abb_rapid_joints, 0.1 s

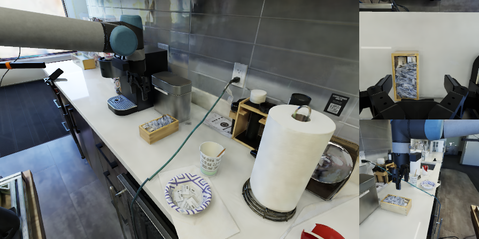R joints -185 -77 87 -100 -90 175, 592 84 214, 0 0 -100, -1 100 0, 85. Camera 234 -574 552, 57 63 -53, 75 -66 2
MoveAbsJ [-185.0,-76.7,86.7,-99.9,-89.9,174.6], vmax, fine, tool0;
g_MoveTo 84.5;

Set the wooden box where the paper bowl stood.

Stop;
